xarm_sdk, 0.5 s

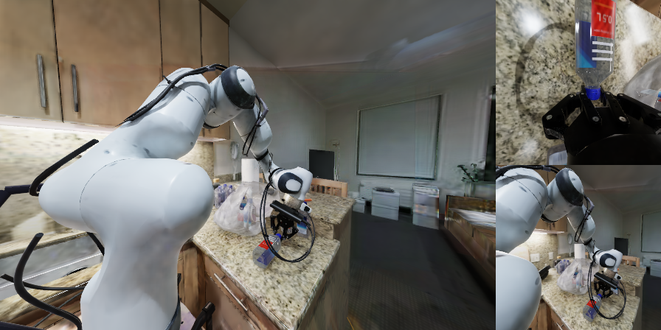R 525 2 38, -20 29 -94, 0 96 29, 31. Camera -61 -263 422, 80 59 -6, 60 -80 -1
arm.set_servo_cartesian([525.1, 1.7, 37.9, 162.6, -11.3, -176.6])
arm.set_gripper_position(295)

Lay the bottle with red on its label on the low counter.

arm.set_servo_cartesian([526.5, -1.1, 24.2, 162.9, -10.3, -176.7])
arm.set_gripper_position(584)
